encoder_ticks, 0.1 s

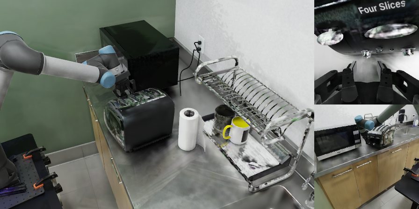R joints -178 -57 87 -131 -115 96, 710 51 80, 19 -42 -89, -97 7 -24, 42. Camera 122 -1112 1009, 44 67 -60, 83 -55 0
19,1396,3037,559,740,3141,42

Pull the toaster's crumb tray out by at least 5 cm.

8,1341,2988,682,767,3123,42
